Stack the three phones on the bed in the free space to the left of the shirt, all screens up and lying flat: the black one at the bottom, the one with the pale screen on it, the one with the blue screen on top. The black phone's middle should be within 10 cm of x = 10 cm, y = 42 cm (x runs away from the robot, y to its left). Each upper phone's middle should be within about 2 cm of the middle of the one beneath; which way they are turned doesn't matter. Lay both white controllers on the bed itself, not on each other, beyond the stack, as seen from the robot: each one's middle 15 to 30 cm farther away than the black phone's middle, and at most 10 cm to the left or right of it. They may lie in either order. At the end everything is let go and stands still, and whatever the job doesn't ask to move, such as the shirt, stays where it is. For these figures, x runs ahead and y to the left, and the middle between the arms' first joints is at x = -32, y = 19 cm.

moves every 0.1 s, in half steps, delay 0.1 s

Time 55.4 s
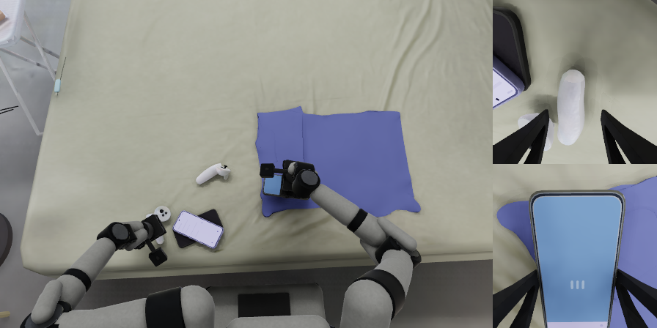C565 R525775355483598502514501599077e584714285 L415783319502598522415513450054e402674247

L506518505
L506514507
L504512507
L506508507
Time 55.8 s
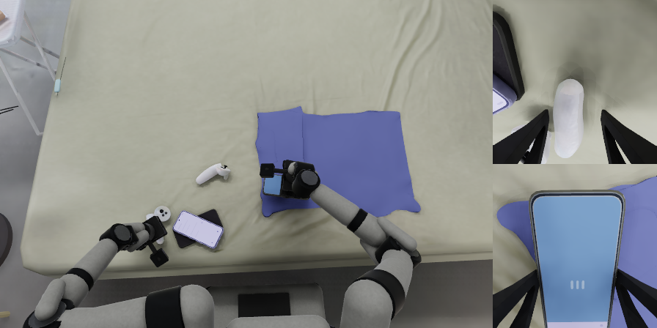C565 R525775355483598502514501599077e584714285 L415787319502598522415513450054e402676248

L504502507
L504500507502500499460
L504500507502500499460
L504502507502500499470
